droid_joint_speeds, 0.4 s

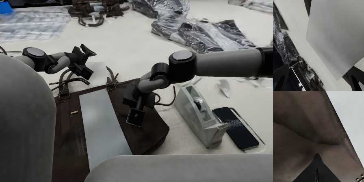R joints -68 39 -80 -121 -24 -5 -61, 359 63 45, 1 27 -96, 19 94 27, 0. L joints -41 59 -39 -82 -50 -29 -6, 635 275 79, 72 -45 -54, -22 58 -78, 90. Torso joints 480. Base. Camera 62 59 452, 70 -2 -71, -2 -100 1

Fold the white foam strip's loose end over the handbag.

[0.00, 0.00, 0.00, 0.00, 0.00, 0.00, 0.00, 1.00, -0.26, 0.23, -0.06, -0.18, 0.79, -0.37, -0.40, 0.01, 0.000, 0.000, 0.000, 0.000]
